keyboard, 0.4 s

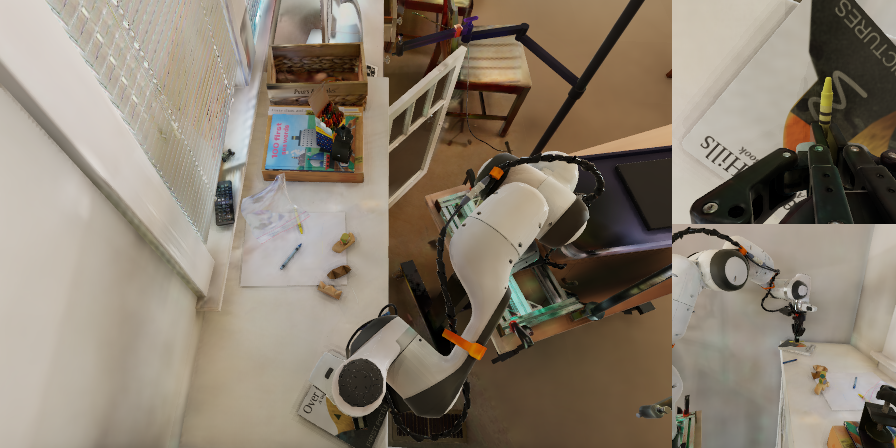R 34 1032 93, 1 100 2, 23 2 -97, 7. Camera 1080, 0 89 46, 100 0 0

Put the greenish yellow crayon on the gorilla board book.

> f11 x7
